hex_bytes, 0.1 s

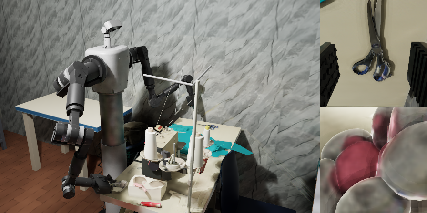R -244 965 1350, 79 42 44, 49 0 -87, 71. L 301 853 2244, 30 94 -15, 43 1 90, 42. Camera 984, 0 34 94, 100 0 0

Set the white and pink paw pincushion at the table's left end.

8008008008008008009EE8057F980780080080079D
